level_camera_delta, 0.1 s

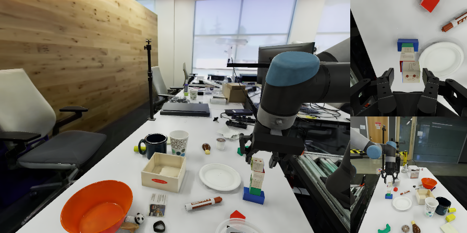R 250 286 421, 11 94 32, -95 0 32, 50. Camera 437, 0 34 94, 100 -1 0

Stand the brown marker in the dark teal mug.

R499492500500500500499
